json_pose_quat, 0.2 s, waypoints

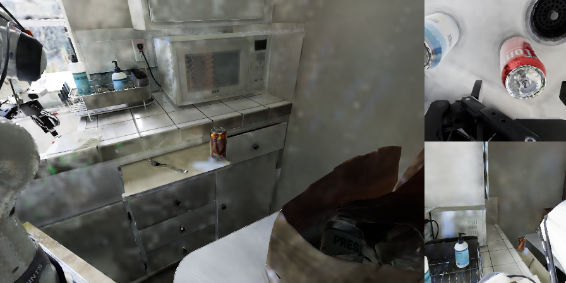R 394 653 157, 18 -8 -98, 10 99 -6, 88. Camera 1 -410 576, 76 42 -50, 47 -88 -3
{"arm": {"position": [0.394, 0.653, 0.157], "rotation": [0.093, 0.046, 0.994, -0.034], "gripper": 0.088}}

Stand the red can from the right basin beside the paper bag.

{"arm": {"position": [0.397, 0.659, 0.150], "rotation": [0.103, 0.051, 0.993, -0.027]}}
